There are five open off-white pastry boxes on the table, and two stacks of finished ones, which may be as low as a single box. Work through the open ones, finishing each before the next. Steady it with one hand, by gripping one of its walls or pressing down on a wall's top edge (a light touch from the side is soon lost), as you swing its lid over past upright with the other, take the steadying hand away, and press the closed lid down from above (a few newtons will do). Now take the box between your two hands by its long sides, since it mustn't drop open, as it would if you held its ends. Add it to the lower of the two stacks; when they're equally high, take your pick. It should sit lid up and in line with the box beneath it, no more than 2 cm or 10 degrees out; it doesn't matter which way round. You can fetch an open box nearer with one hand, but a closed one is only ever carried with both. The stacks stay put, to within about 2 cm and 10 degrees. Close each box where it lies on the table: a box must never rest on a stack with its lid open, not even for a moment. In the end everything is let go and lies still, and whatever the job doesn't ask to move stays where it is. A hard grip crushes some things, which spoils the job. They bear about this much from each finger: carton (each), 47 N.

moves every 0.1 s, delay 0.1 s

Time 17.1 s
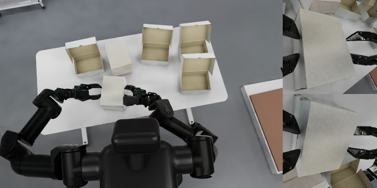C573 R475807350440569541505452587035e576772269 L440808351565571528496540408034e372732257

R507496499 L493495499
R512492501 L488492501
R524483504499506502500 L489480505
R533476505498511503500 L495469508500500501500
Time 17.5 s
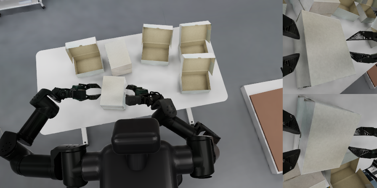C573 R477805350439569540504452588035e578771269 L438806351566570527495539408034e372732256

R535480505497513504500 L506467511501501502500
R534485507497515505500 L515472512502502502500
R534490506496517506500 L520475511
R533490506496517506500 L520475512501501501500
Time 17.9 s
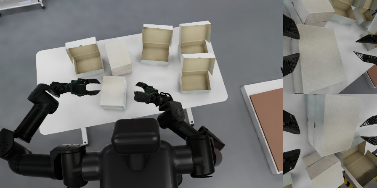C573 R493797352445566550526457586035e581771261 L440795354565572526494539408034e371729258

R534492505496517506500 L521478513501501502500
R535494505496517506500 L523481514502502501500
R535497504495518507500 L526487514502502501500
R535497504496518507500 L526492514
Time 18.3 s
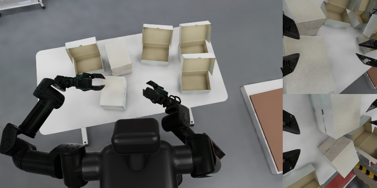C573 R507794354453565560550464579035e579772252 L448788359563573526491539409034e374732264

R535498503496518506500 L529495514501502501500
R536499503495518506500 L528497515
R536499504496518506500 L529497515501502501500
R537499504497518506500 L527498515
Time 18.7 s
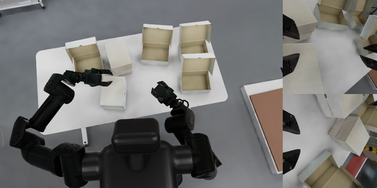C573 R519793355462565566569473567035e575773245 L458787364562574525489540409034e379737270

R535503502496517506500 L528498515500501501500
R534506502496517506500 L527499515500501502500
R534511501496517506500 L528498515
R533515500496516506500 L527499515501502501500
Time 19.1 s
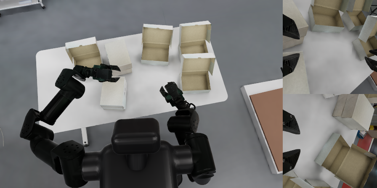C573 R536794356475565572587483546035e566774239 L470787371560576525487540409034e387742280

R533518499496516505500 L527499515
R533518499496516505500 L527499515500501502500
R519512499497509503500e496499496 L516499509
R518510500498508503500e501500499 L511498505
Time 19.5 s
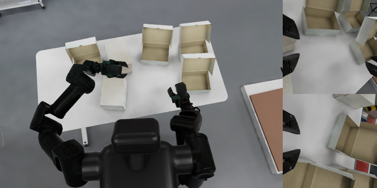C573 R547799355485567573596491528035e556774234 L479787375559577524485540410034e394744288

R522509500498509503500 L506500505
R522510500498510503500 L508500504
R512508500498506502500 L504500503
R511507499498505501500 L502500501
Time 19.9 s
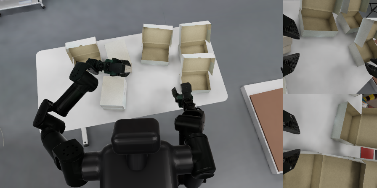C573 R554803355490568573598496517035e556774234 L483787377559577524484540410034e397744290

R510506500499505502500
R511505500499505501500
R511505499499504501500
R507505500499503502500
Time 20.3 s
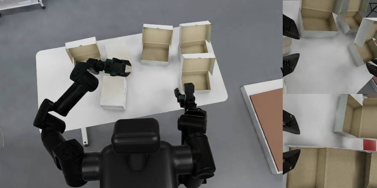C573 R559805355494569573600498510035e557774234 L484787378559577524484540410034e398744291

R509505500499503501500
R507505500499503501500
R507504500499504501500
R505503500
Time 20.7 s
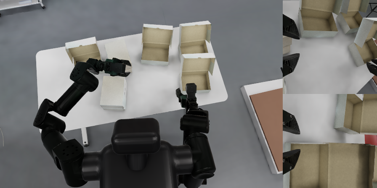C573 R562807355496569572600500505035e557774234 L484787378559577524484540410034e398744291

R502501500
hold
hold
R499514508
R498527515
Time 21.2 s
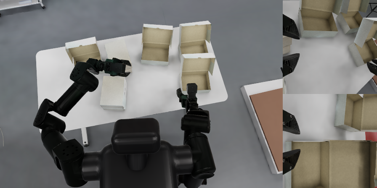C573 R563807355497569572600500504035e557774234 L484787378559577524484540410034e398744291

R499529514
R499521510499500500481e510500506
R498515509500499500481e514500505
R502509506500499499470
